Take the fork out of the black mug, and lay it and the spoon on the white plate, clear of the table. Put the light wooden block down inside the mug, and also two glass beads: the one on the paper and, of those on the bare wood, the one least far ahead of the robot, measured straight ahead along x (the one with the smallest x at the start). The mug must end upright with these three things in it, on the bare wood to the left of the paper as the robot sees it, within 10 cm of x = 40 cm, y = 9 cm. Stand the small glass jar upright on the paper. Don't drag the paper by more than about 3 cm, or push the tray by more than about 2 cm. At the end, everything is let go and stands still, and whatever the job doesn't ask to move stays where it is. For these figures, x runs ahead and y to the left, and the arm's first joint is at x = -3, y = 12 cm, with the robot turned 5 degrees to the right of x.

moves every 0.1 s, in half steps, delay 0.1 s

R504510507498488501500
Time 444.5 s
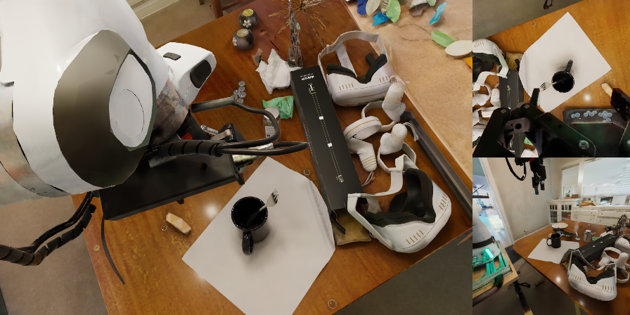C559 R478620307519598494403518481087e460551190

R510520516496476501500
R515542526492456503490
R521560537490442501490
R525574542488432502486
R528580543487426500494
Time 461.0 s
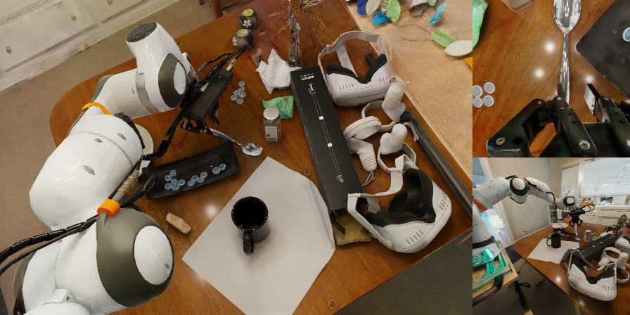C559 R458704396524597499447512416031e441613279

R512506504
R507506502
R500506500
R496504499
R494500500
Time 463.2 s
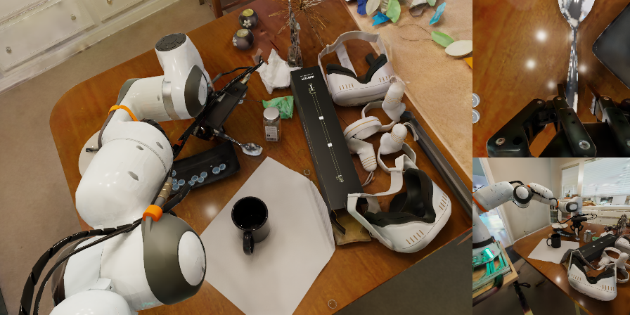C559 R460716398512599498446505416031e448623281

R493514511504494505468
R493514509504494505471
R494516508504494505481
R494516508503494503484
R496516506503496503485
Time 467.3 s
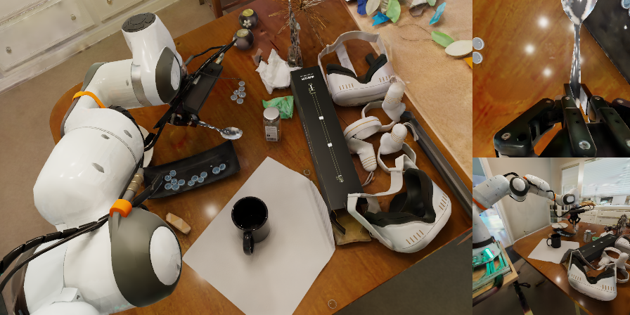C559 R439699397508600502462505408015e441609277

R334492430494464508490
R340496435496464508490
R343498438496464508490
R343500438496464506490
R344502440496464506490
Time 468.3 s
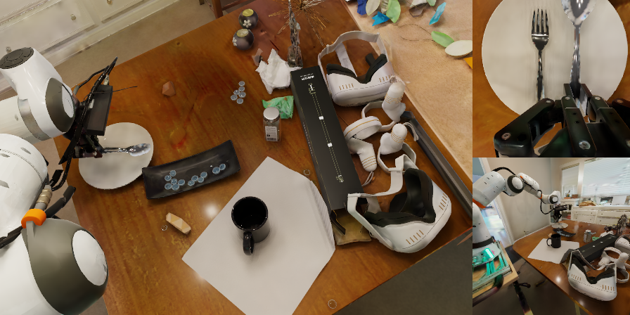C559 R378701377501600500504500400015e423603270

R493566509
R503556514
R501542515
R498526513
R496514514
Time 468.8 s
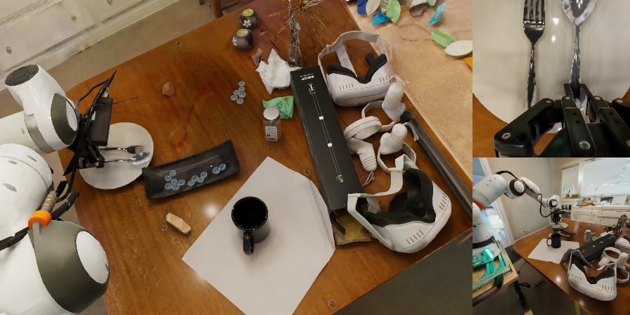C559 R378709377501600499507499400015e421607271

R496508512
R496508512
R496508512
R497510510
R497510510
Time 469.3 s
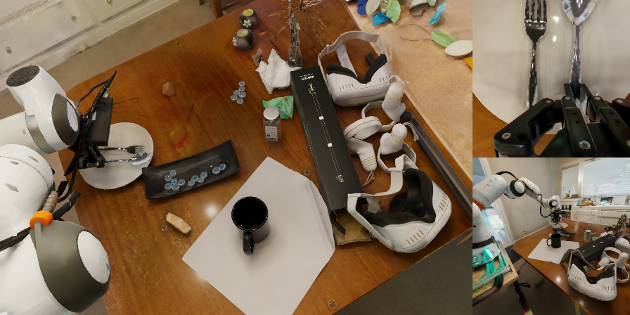C559 R378710377501600499507499400015e421608271

R498508507
R498504505
hold
hold
hold
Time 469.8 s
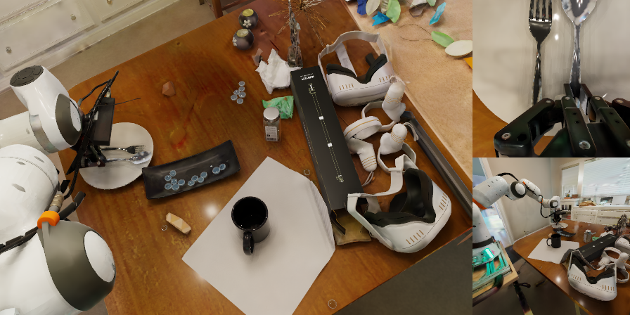C559 R378711379500600500507500400015e422610272

hold
hold
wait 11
R501498496499500498514
R501498496499500498513
R501494496499500498513
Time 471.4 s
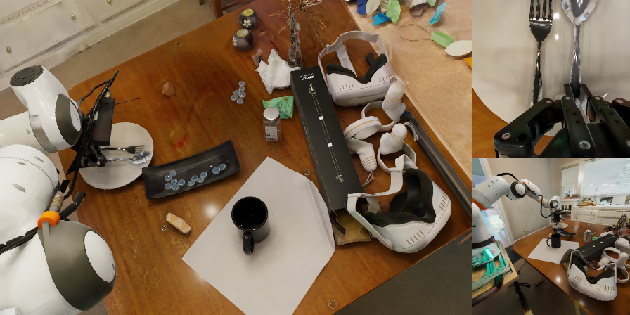C559 R377711379500600500507500400022e422610272

R501490497499500498506
R501466497
R501444497
R537426485500502500500
R573418473500504500500
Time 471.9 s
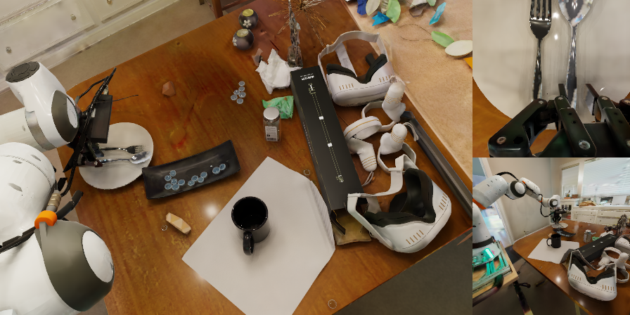C559 R377707379499600500507500400028e423607271

R621430452499508498500
R655444434499508498500
R670460422500508500500
R675470412500508500500
R671476407500508500500
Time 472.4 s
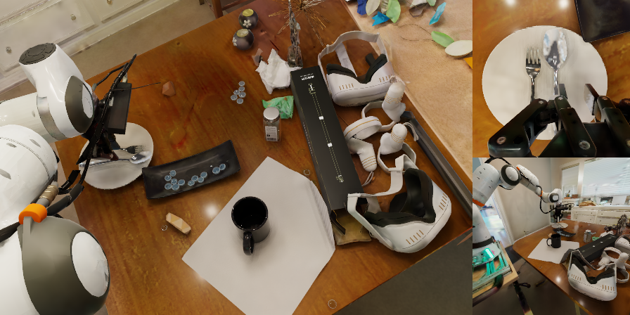C559 R402695373500600499503499400028e431588265

R667478407503508501500
R664480410503508501500
R662480410505508502500
R659478416505508502500
R658478418505508502500
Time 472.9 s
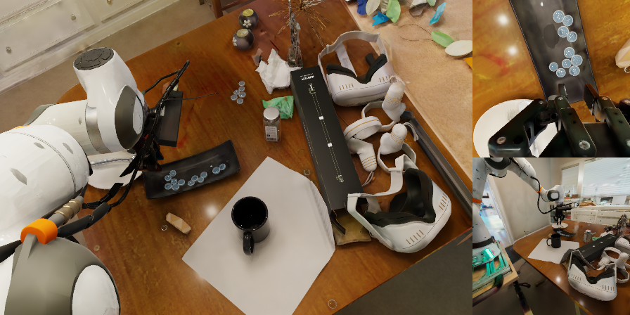C559 R433691360501600497497498400028e443572255

R657476421505506502500
R655478423505506502500
R654480426507508502500
R655480428507508502500
R640484435507508502500
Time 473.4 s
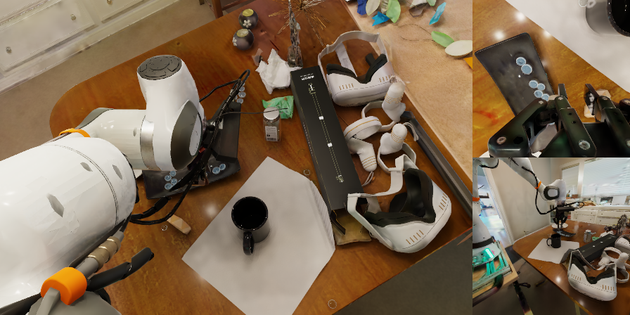C559 R461688349501600497493497400028e452564246

R628488441507506502500
R597496456507504502500
R572504469506504500500
R538506483506502500500
R517506494506500500500
